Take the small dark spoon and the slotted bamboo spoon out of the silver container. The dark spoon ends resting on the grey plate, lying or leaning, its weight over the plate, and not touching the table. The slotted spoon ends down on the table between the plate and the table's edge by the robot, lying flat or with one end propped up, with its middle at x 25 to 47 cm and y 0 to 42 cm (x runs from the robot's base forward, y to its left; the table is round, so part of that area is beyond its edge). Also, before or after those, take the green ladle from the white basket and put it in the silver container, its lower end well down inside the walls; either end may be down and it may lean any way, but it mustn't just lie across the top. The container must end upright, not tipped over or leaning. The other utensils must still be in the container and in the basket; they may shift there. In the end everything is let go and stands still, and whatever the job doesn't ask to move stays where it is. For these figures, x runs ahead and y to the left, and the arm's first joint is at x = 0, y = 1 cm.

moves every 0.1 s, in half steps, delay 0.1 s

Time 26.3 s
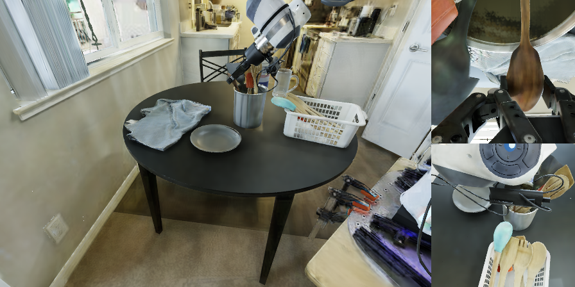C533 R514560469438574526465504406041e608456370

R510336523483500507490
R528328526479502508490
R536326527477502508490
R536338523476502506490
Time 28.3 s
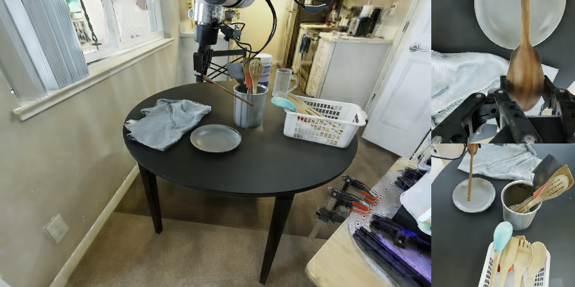C533 R488557432489599499473496404041e591464365

R527660484485524441490
R532660499486526445490
R531660506488526451490
R523648510493520460490
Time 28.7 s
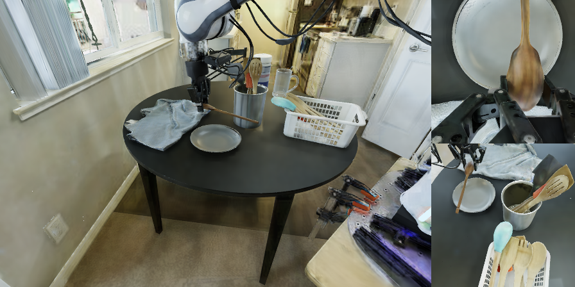C533 R491582425514598490462496407041e578481369

R517636513496516470490
R511606515498510480490
R509580517501506486490
R509544517501504490490
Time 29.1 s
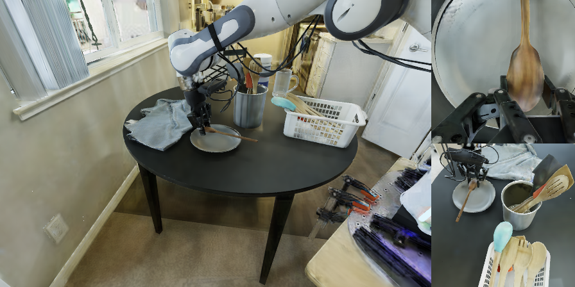C533 R492606425525595485456497410041e571500374

R511520515501504490490
R513500515501504492490
R515492513501502492490
R517490513501502492490
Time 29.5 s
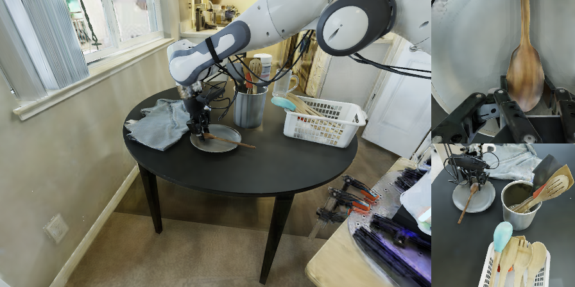C533 R491610425526595485455498411041e570505375

R519490513501502492490
R521492510501502492490
R521494510501502490490
R517494509501502492490
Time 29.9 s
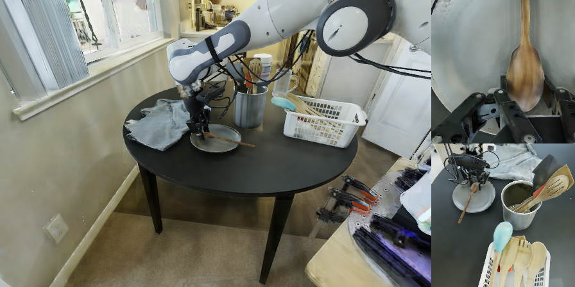C533 R492609426527595485455499411041e570506375

R511496507
R504500506
hold
hold
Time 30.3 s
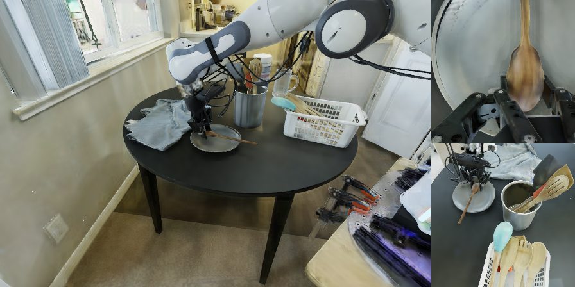C533 R493609427529594486454501411041e570506375

hold
hold
hold
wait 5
R500498498498500500521
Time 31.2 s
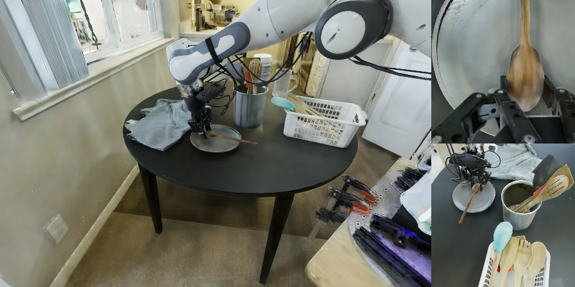C533 R493609427529594486454501411041e570507375

R500498498498500500521
R500500498500500502521
R500500500500500502514
hold
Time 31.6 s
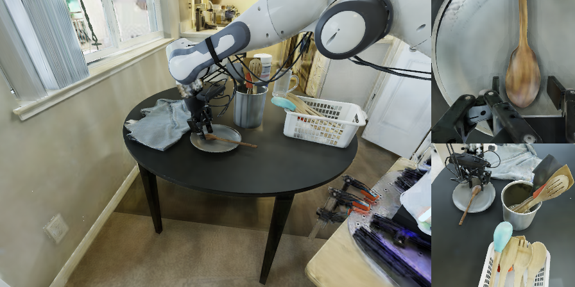C533 R493609427530594485454500411060e570507375

hold
hold
hold
hold
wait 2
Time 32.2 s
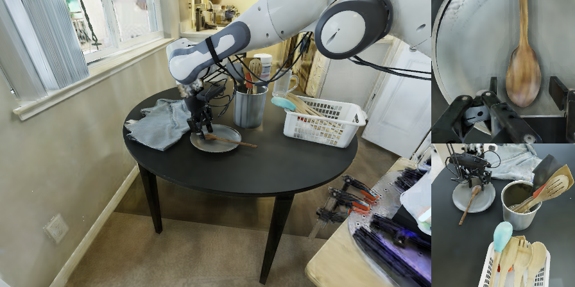C533 R493609427529595485454500411062e570507375

hold
R502484498
R500470500
R505442508502504502500
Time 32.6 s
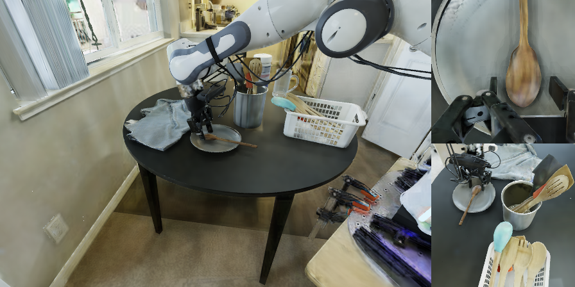C533 R493608427528595486454500411062e570505375

R513418513504506502500
R533388531513516507526
R552366546519524511526
R575360560527534514523
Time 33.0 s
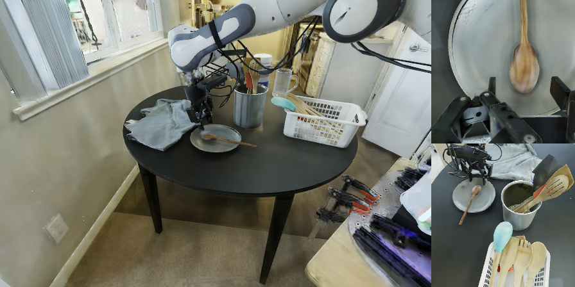C533 R493597430524596488451502413069e573497374

R594360567531540516514
R606364568534544519500
R612366567536546521500
R614376565536546521500
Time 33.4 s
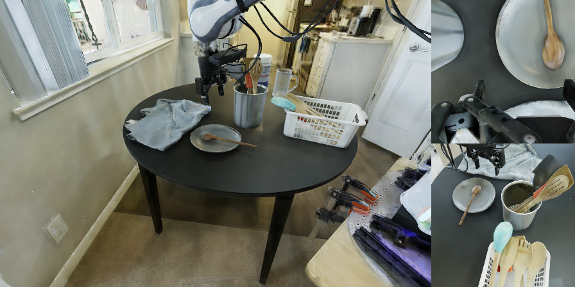C533 R502576444513599501434509425088e584475371

R610382565536546523500
R610402569538550525500
R608418576540552527500
R609444582542554529500
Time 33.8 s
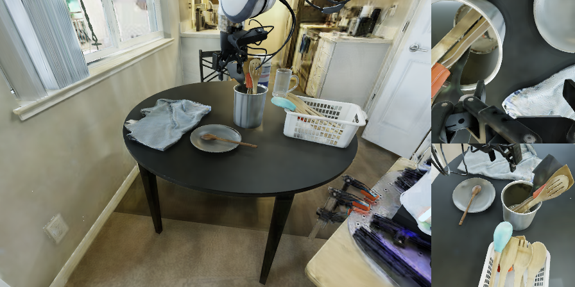C533 R518558457503598519417513446088e597459364

R605462584543554531500
R603474586545556531500
R601480588545556533500
R584482577540550529500
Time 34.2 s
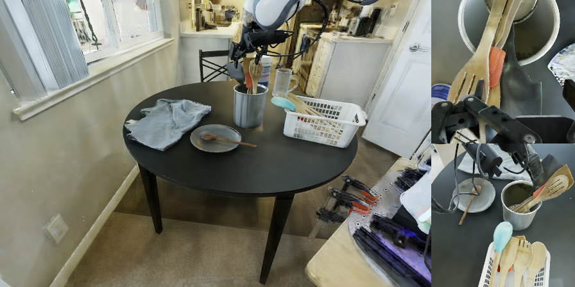C533 R534552472497590543404509474088e607452360

R570482569534544527500
R544484551526534520500
R525482538519526515500
R510484527513516509500
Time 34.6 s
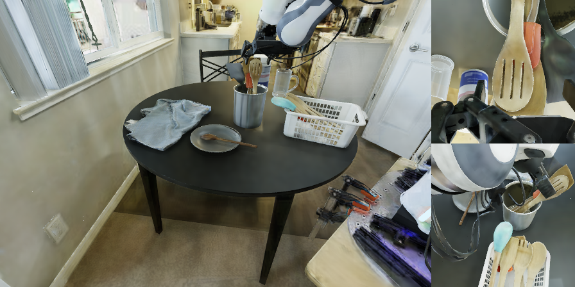C533 R546551481496582558400499496088e609450359

R500484522508508503500
R498484520506504502500
R498484520
R500484520
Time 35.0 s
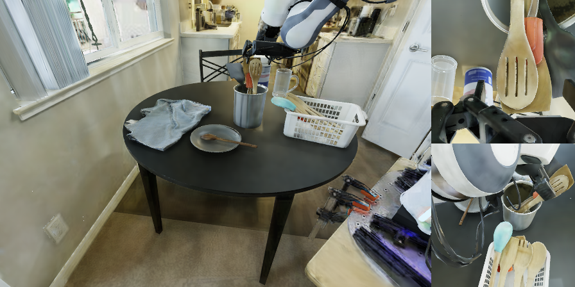C533 R546551482496580560400495500088e609450359

R500486520
R497488518
R495490516
R495492514
